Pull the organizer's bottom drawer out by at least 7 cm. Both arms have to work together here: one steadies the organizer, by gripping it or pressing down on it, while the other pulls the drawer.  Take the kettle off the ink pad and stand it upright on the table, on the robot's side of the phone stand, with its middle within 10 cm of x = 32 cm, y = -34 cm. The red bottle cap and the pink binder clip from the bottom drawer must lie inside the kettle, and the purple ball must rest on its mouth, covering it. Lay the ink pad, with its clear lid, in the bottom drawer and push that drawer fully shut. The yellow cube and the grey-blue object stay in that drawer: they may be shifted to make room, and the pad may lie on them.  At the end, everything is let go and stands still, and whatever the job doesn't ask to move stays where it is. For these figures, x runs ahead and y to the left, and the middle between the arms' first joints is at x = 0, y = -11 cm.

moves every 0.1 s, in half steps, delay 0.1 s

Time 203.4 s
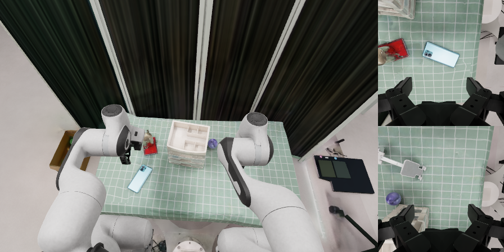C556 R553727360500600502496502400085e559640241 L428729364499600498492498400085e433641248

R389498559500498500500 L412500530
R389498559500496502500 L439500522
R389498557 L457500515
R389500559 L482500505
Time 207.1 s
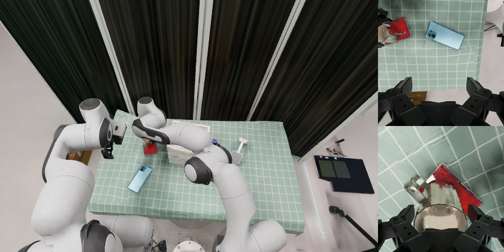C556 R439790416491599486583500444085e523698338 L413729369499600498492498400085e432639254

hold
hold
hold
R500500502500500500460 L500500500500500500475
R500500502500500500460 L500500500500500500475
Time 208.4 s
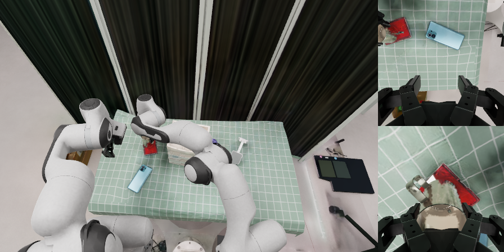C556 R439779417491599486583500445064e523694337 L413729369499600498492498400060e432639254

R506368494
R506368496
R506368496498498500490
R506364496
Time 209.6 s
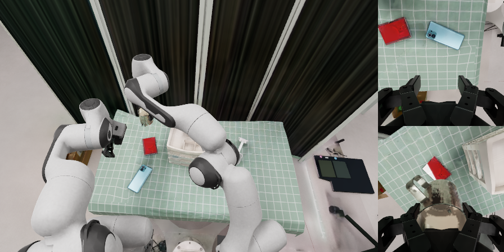C556 R452716409492599485586500449064e530671327 L413729369499600498492498400060e432639254

R573506449500496500490
R594510438498494502490
R623492420500494502490
R623490420502494502490
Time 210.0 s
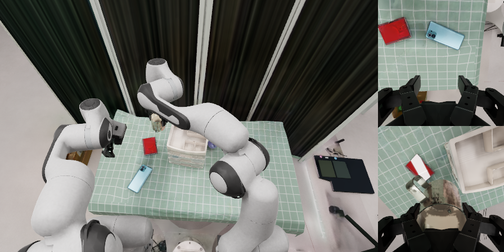C556 R472716398492598484588500452064e544650311 L413729369499600498492498400060e432639254

R607502423502494500490
R606506425500492500490
R612500427500492500490
R614496427500494502490
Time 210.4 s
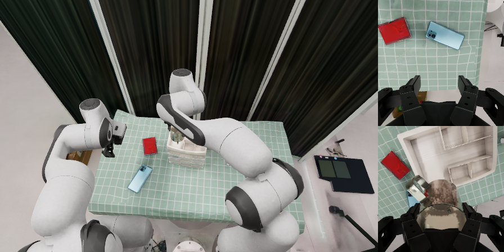C556 R492716385493598484590499456064e551639289 L413729369499600498492498400060e432639254

R612500427500494502490
R612500427500494500490
R612500427500492500490
R610498425500492500490 L513518515
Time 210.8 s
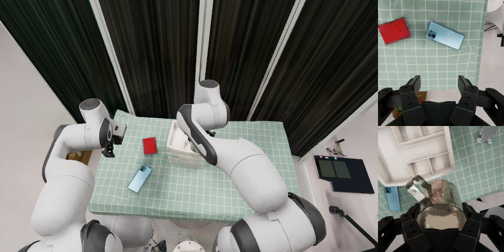C556 R518716368494598484592499461064e552636264 L413729369499600498492498400060e432638256

R612500425500494502490 L526538530
R612512427500494500490 L550566555
R610524429502492500490 L558578567500498498500
R585566445502492500490 L563584572502496496500
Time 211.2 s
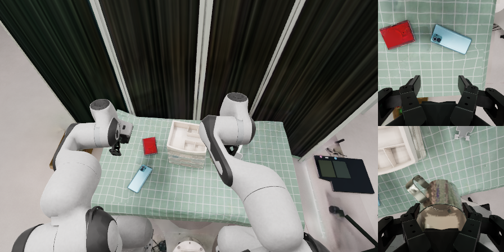C556 R542718353494598483594500466064e553638247 L421741378500600497491497400060e433637268

R560600460 L561584574
R529632482500496498490 L563582574
R512634495 L565582576500498498500
R502630504 L563582576500494496500
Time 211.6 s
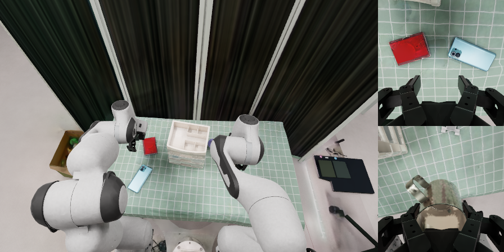C556 R550742347494598483595500468064e554639246 L434759393501600498493498400060e435637292

R502630502 L561582574500494494500
R504632498 L563582574503488486500
R504632500500498500490 L565582576505480478500
R502622500 L556576569504474470500
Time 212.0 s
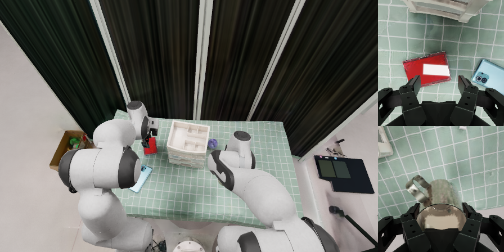C556 R551770347494598483595500469064e556636263 L447777408511599500502500400060e439644314

R502614504500498500490 L554568565504470466500
R502584504 L539544548504476472500
R502564502 L528530532505484480500
R500532502 L515508513501492490500
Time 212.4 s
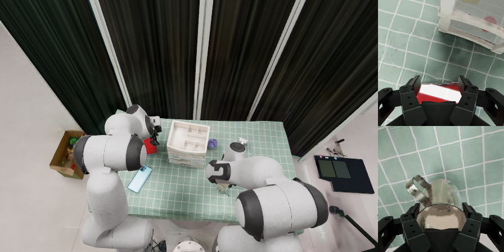C556 R551790347494598483595500469064e558637283 L455789418529595506520499402060e439651327

R498518502 L504500506
R498506502
R500504502
R500504502
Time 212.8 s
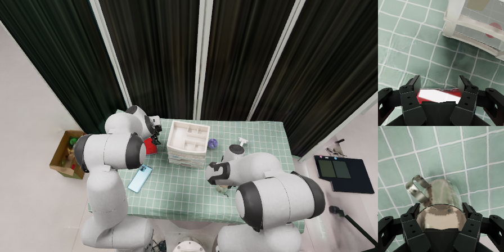C556 R551792347494598483595500469064e558638288 L456789419531595506521499402060e439652328

hold
hold
hold
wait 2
R500502502502498500521 L500526498
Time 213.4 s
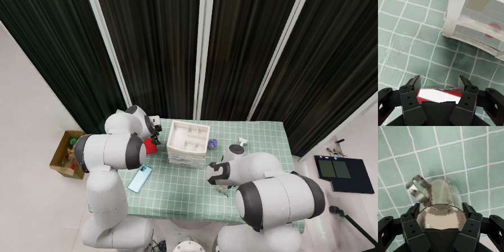C556 R551792347494598483595500469064e558638287 L456789419531595506521499402060e439653329

R500502502502498500521 L500550498
R500480502500500500521 L492560500502498500500
R498456498498500500514 L488544503
R498428502500500500506 L470514502502482500500
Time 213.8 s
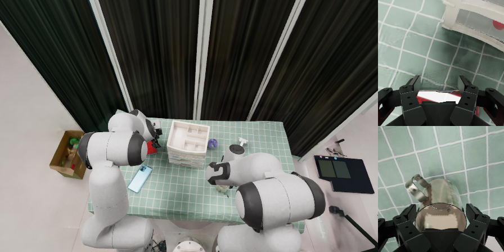C556 R552788347494598483595500470085e558637283 L454799418530595506522500402060e438656333

R496420498 L460502500500466500500
R461438510506494498500 L456500495502460500500
R426456527512490497500 L457500491502460500500
R396476537514490497500 L457498487502460500500
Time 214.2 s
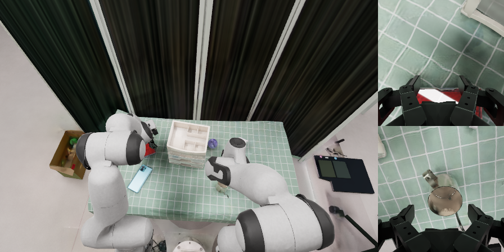C556 R544775350496599488596500473085e555635270 L445799418527595515548500412060e437656332

R398484538514490497500 L459498485500460500500
R412488538514490497500 L469498486500468500500
R422490531512492495500 L477500487500478500500
R449492521508494498500 L492500495500488500500
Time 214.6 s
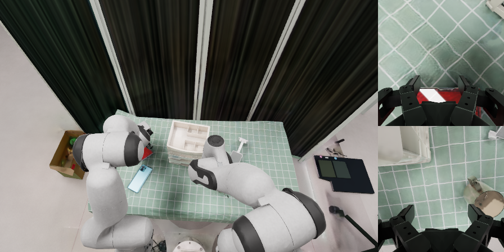C556 R525772357499600498598501480085e553636272 L438798415523595520568499426060e436654331

R467494516506496498500
R489498509
R496498502
hold
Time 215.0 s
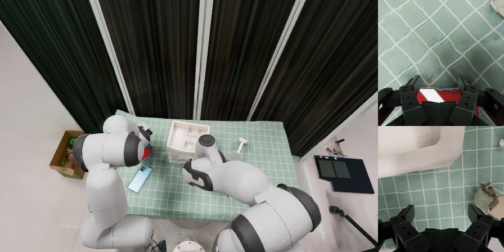C556 R520772359500600500598500482085e552636273 L438798415523595521569500427060e436654330

hold
hold
R482506503509500491460 L508482507500500500468
R464516508521498485460 L515464515500500500468
R437534512537498476460 L525428510500496504472
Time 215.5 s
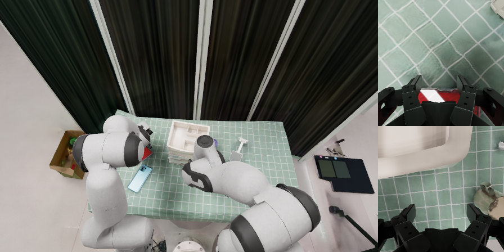C556 R518772360503600505598497482077e551636274 L439796416522595521569500428051e437653329

R427546517544498471461 L524406501499492508482
R423562525559498476470 L533394488495486514491
R435548522547498487479e504520602 L523434489495488510500
R437554516552496493488e501528608 L523442489495486514500
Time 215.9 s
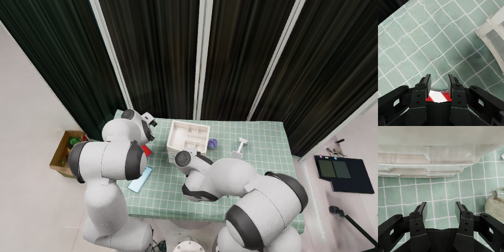C556 R508779362519595527597486481037e549638285 L446775416514597522574504433028e441644315

R437552518552496499500e496530602 L509466491497490510500
R439564520559494506500e489538607 L527426490497488514500
R453548519545494509500e489532581 L515448491499490508500
R457556517545494515500e481540585 L523428491497486516500
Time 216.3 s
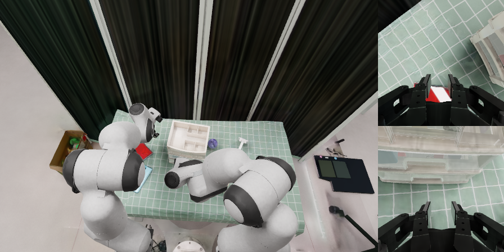C556 R501787364519584551598490480034e548643299 L450764415504598521579509439028e441640306

R469548512535494514500 L537414488493478516500
R482538505525496508500 L553382485491472521500
R494512504510500503500 L567388482489468509500
R496500504 L569412480484462501500
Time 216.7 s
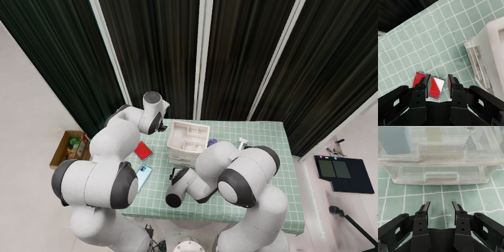C556 R496795365512574566598500482034e546648309 L460743412491598515588515455028e440637297

L579436481481462491500
L583444481481462483500
L559466486487472485500
L538480492491484491500
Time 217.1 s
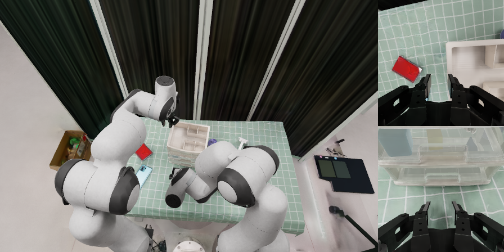C556 R496795366512574566598500482034e546648310 L476732408498600502598502479028e441637296

L518492497496492496500
L508498498
hold
hold
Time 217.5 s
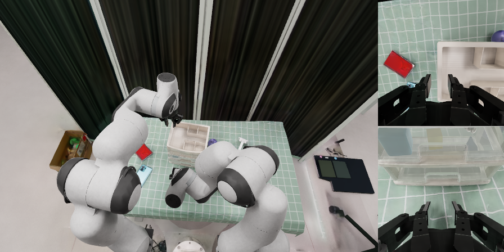C556 R496795365512575566598500482034e546648310 L478731407500600500598500482028e442638297

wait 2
R505502520 L500524500
R511506541 L500546500
R511508555 L502562502
R509512554 L502554502
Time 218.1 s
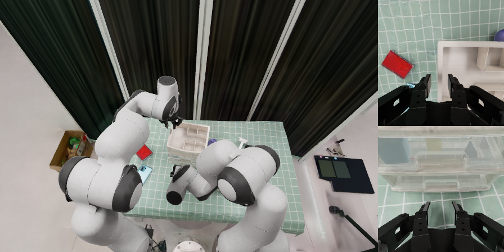C556 R498795372512574566598500481034e547649312 L478739407499600500598501483028e443638299

R504506540 L502540500
R502502528 L500536500
R501502520 L500522500
R501504518 L502508502
